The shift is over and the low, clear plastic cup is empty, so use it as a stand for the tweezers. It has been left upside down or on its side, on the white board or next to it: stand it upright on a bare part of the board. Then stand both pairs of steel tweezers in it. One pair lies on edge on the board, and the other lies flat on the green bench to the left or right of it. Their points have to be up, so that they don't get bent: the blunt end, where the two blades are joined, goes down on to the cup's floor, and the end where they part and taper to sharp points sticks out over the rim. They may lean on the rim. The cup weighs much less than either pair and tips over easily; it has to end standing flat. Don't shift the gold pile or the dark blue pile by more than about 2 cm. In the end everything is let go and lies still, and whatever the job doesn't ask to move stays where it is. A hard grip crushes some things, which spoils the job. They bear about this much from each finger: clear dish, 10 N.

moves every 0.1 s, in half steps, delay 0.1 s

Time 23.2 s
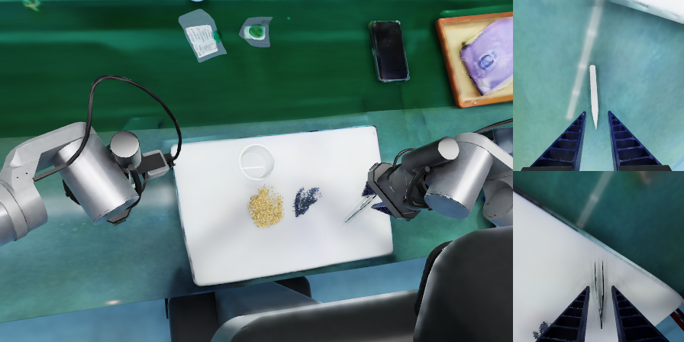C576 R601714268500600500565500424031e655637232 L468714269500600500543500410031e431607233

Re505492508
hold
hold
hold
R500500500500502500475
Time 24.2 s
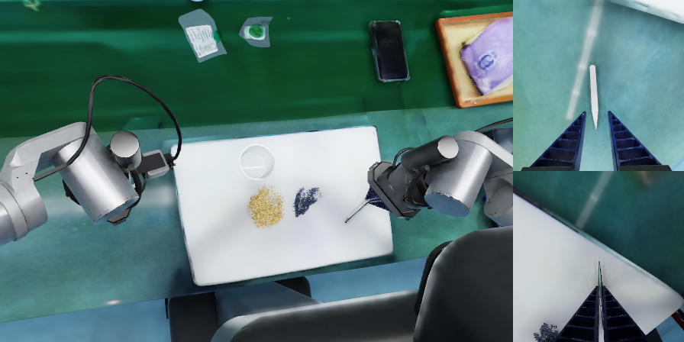C576 R601714269500600500565500424007e656636234 L468714269500600500543500410031e431607233

R498486500
R496474500500498502505
R477450510505482508500
R461436517509466513500
R434434527515446519500
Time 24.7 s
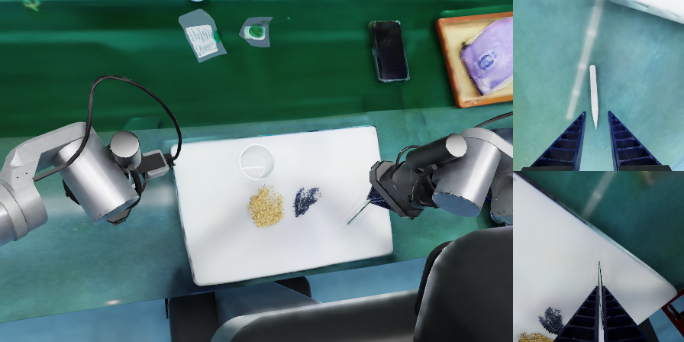C576 R599707269496600501571503429007e656634236 L468714269500600500543500410031e431607233

R420442530518434523500e498478548
R413448532522432524500e493484546
R416454530525432520500
R410458527529432520500
R410462527533432520500
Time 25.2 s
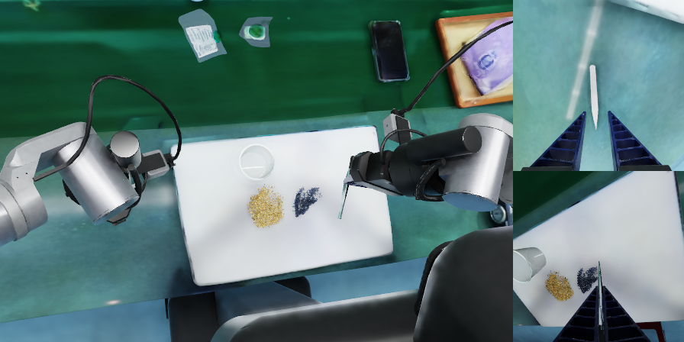C576 R578694277474596511595527484007e655631246 L468714269500600500543500410031e431607233

R412468528535434519500
R412470528537436517500
R412476528541438515500
R412482528543440515500
R412488524547444514500e471524508
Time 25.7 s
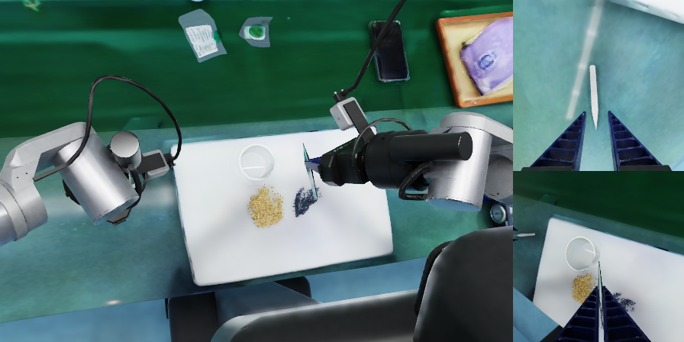C576 R555686284450585520579534551007e649632252 L468714269500600500543500410031e431607233

R414492526549446512500e469526506
R416498520547448510500
R422500524550454508500
R441502514538468507500
R459502507524478504500
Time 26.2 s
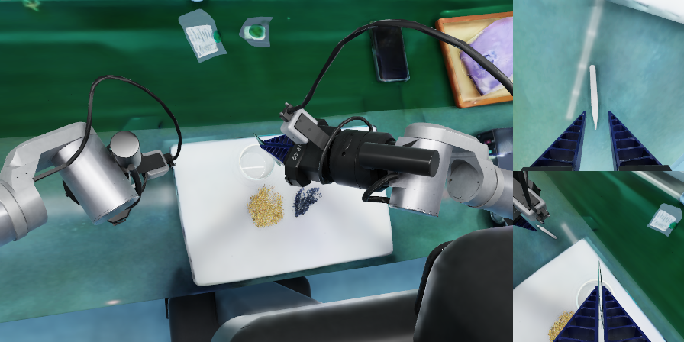C576 R535685291432568527543506590007e643637254 L468714269500600500543500410031e431607233

R482502505510490501500
R494500504
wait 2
R496496500
R496496500
hold
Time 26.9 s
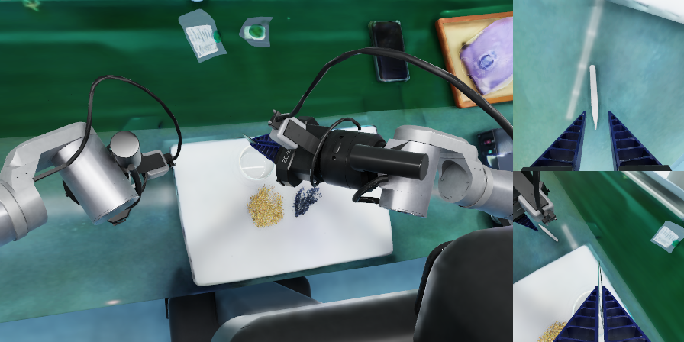C576 R531685292430566528537500593007e641638255 L468714269500600500543500410031e431607233

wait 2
R500508500
R500518500
R502538498500502502500
R502552498
R502556496496502500500
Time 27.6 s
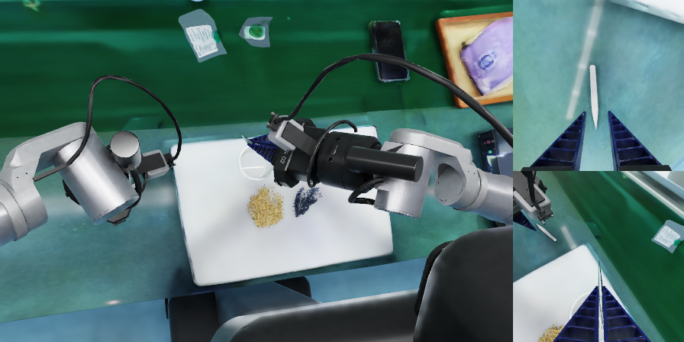C576 R531690292429565528537500593007e641640253 L468714269500600500543500410031e431607233

R502548498
R502534500
R502526500
R500514500
R500510498
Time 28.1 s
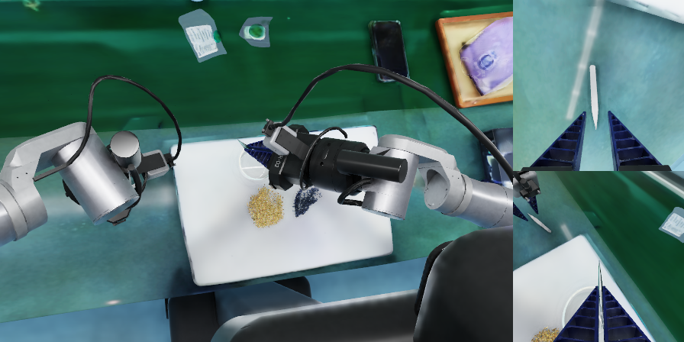C576 R531699292430565528538502592007e640642250 L468714269500600500543500410031e431607233

R500504500500500500517
R502502500500500500517
R502502500500500500511
hold
hold
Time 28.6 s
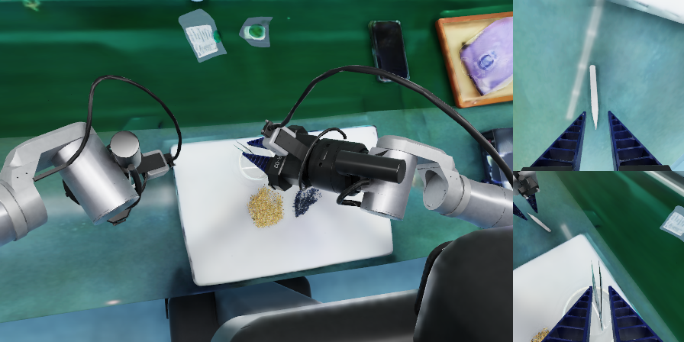C576 R531699292429565528538502592023e640642250 L468714269500600500543500410031e431607233

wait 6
R510492497
R523482494
R553468494498500494500
R581462494495500490500
R604462506495500484500
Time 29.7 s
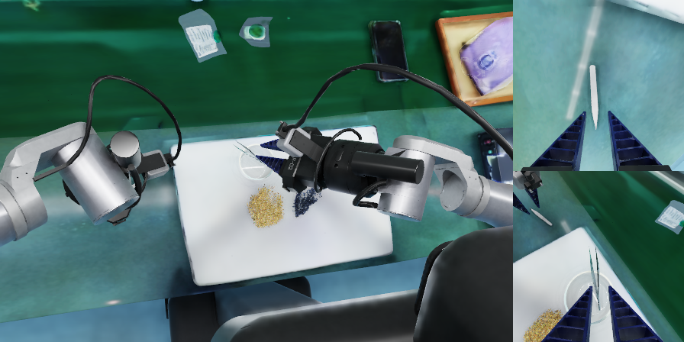C576 R539696290432568527538502592023e647636250 L468714269500600500543500410031e431607233

R617468515494500479500
R625470519494500477500
R627470519494500477500
R621472517494500477500
R615474519495500480500e532420478
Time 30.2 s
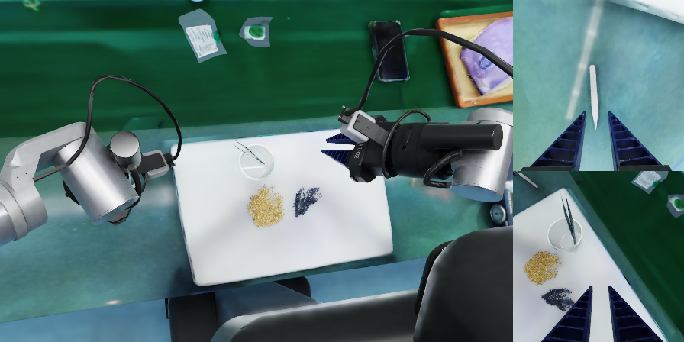C576 R571689293446581520539503592023e662612250 L468714269500600500543500410031e431607233

R583480514497500486500e519448481
R557488510497502490500
R524494504
R508498505
hold
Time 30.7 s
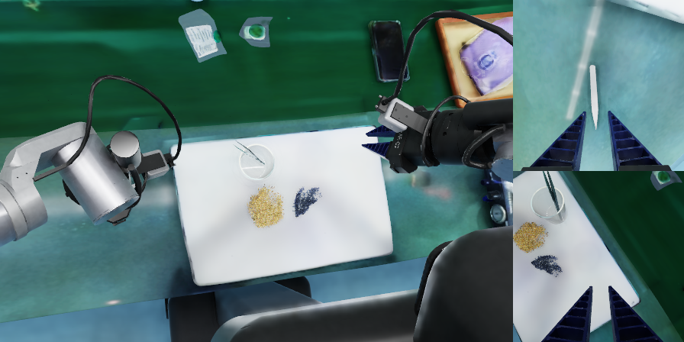C576 R587685295454587518539501592023e666600246 L468714269500600500543500410031e431607232

hold
L492502497
L484504495500498500500
L479506492
L479506492498496500500
L488502495
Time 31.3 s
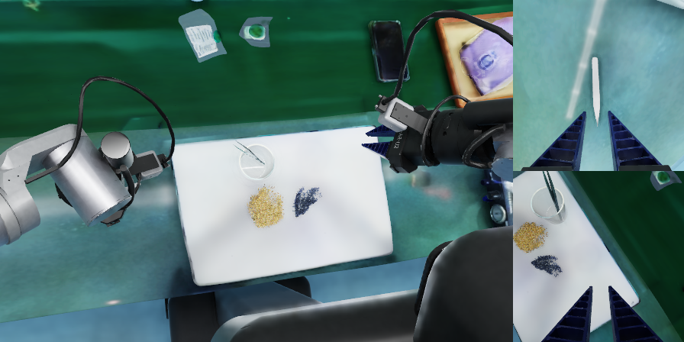C576 R587685295454587518539501592023e666600247 L465714268500600500544500410031e430606231

hold
hold
hold
L502508498
L502514498
L502514500
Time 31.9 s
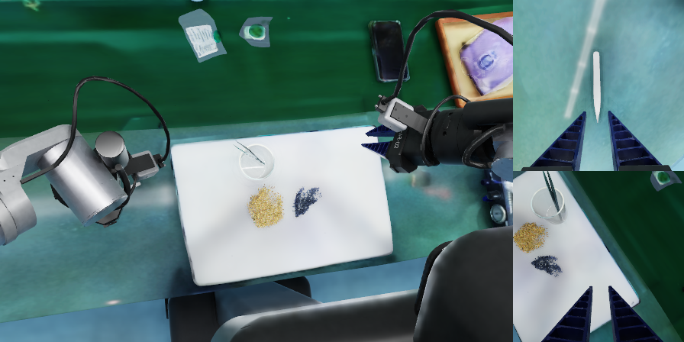C576 R587685295454587518539501592023e666600247 L464715268500600500545500411031e430606231

L500512500
L500514500
L500512498
L500510500
L500508500
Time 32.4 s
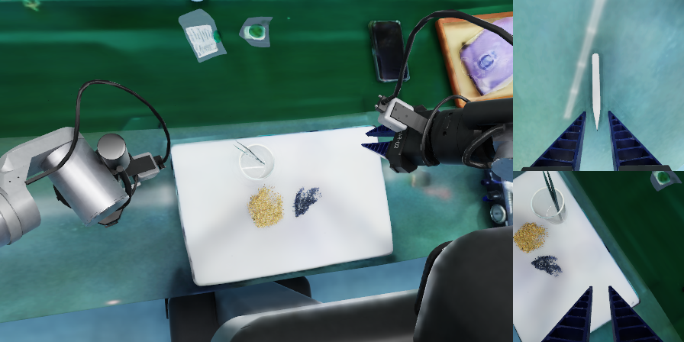C576 R587685295454587518539501592023e666600247 L464718268500600500545500411031e431608231

L500508500
L500506500
L500506500
L502506498
L502504498
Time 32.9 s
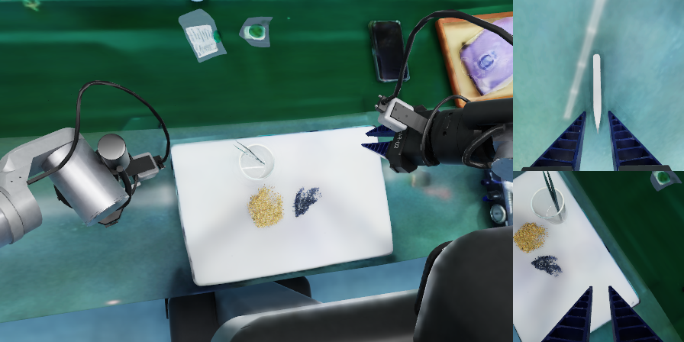C576 R587685295454587518539501592023e666600247 L464719268500600500545500411031e431609231

L500500500
hold
L500498500
hold
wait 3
L500502500500500500490
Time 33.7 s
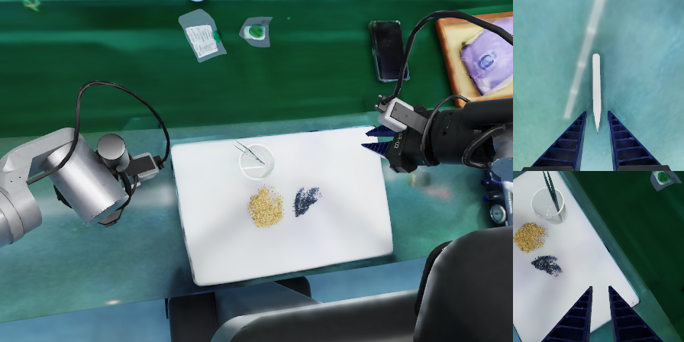C576 R587685295454587518539501592023e666600247 L464719268500600499545500411030e431609231

L500502500500500500490
L500502500500500500480
L500502500500500500484
L500502500500500500493
hold
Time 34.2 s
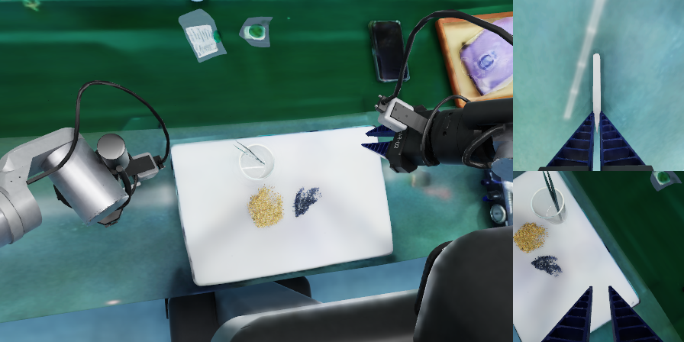C576 R587685295454587518539501592023e666600247 L464719268500600500545500411009e431609231

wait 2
L500486500
L500472500
L510446503500492498500
L522430504500484494500
L547430512497464488500
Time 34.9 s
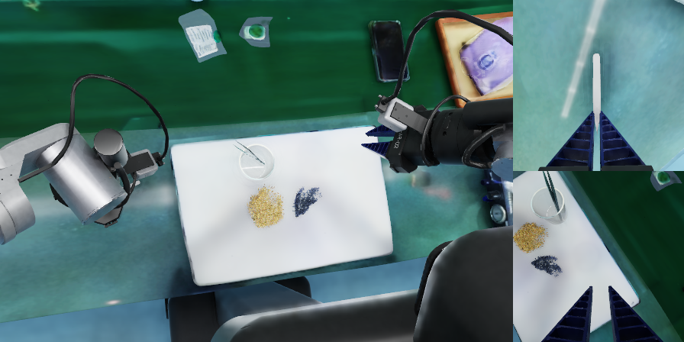C576 R587685295454587518539501592023e666600247 L465712268501600499549498413009e430605231

L565440513493446483500
L579450518492438479500
L583456516488434479500
L583460518484434479500
L581462520481434481500
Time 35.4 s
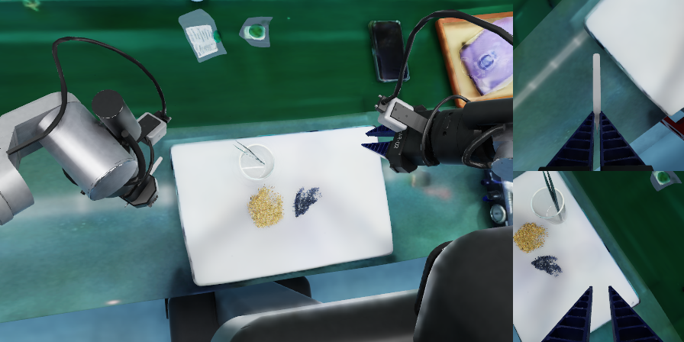C576 R587685295454587518539501592023e666600247 L484698270520598495585480451009e431602233

L581466518477432480500
L583468516475434480500e511530513
L581474518471434482500e515536515
L581476514467436482500
L581480516465438483500
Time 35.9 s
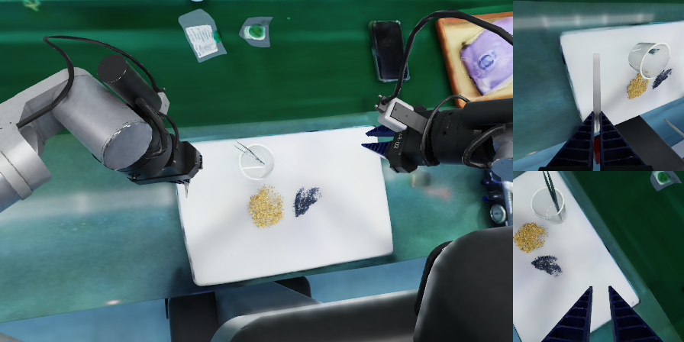C576 R587685295454587518539501592023e666600247 L506690274541591491591461516009e434608238

L583482516463440483500
L583486516461442483500
L581490516459442485500
L583492516455444485500
L583496514451446484500e531548514
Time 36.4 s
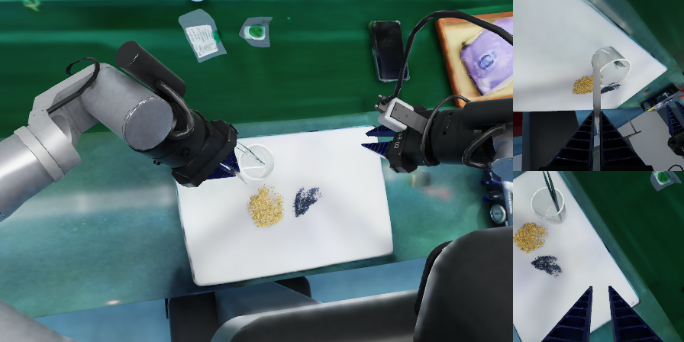C576 R587685295454587518539501592023e666600247 L528686278560579488559467574009e440616243

L577500514451450486500e535550513
L575502514451452486500
L555502512465466489500
L534504507476480494500
L514502503488490497500
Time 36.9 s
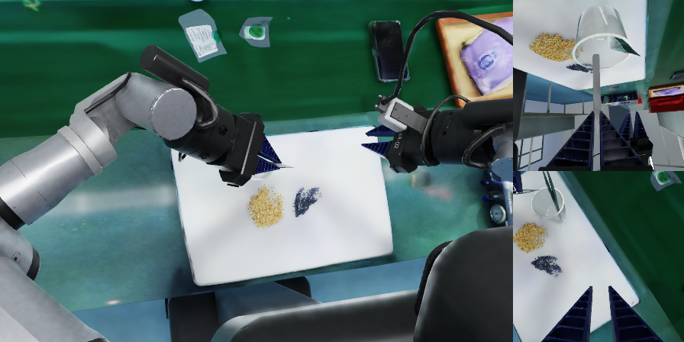C576 R587685295454587518539501592023e666600247 L545685281573567485523496597009e447626246

L506502500
hold
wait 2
L500508500
L500518500
L500536498
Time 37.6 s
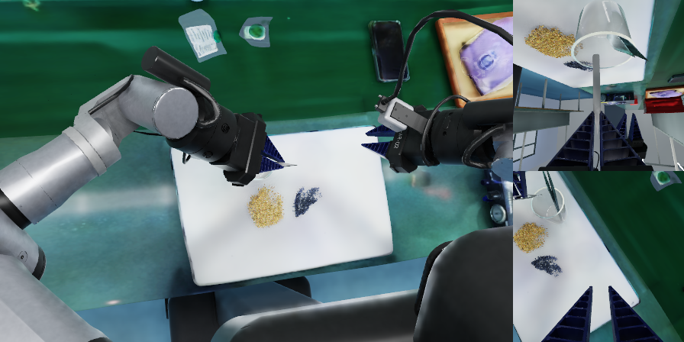C576 R587685295454587518539501592023e666600247 L547687282574565485520499598009e448628246

L500550498
L500552498498498502500
L498546500
L498532500
L498522500
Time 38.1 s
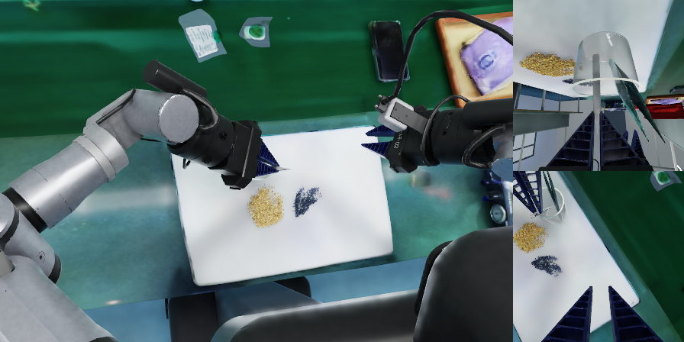C576 R587685295454587518539501592023e666600247 L547697281574566485520500598009e451632245

L500512500
L500510500
L500506500498500500515
L500502500498500500515
L500500498500500500511
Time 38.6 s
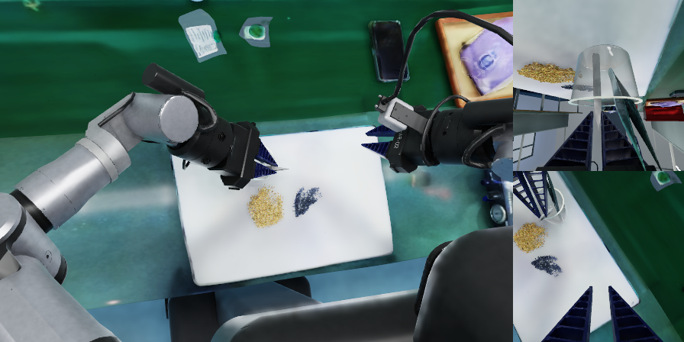C576 R587685295454587518539501592023e666600247 L547700282574565485519500598017e453634245

hold
hold
hold
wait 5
L488492501
L478482504
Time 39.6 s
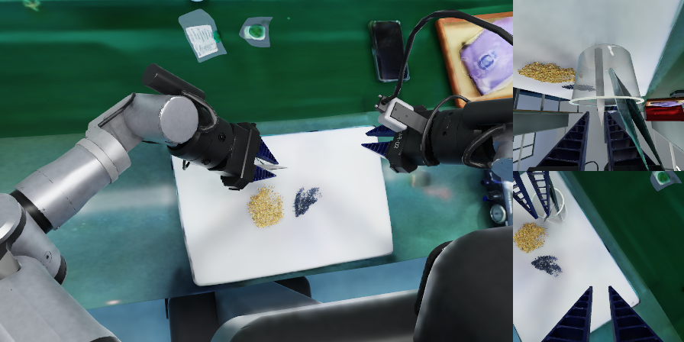C576 R587685295454587518539501592023e666600247 L546700281574565485519500598023e452633245

L452458504
L434438501
L420428498
L418424492
L438444493
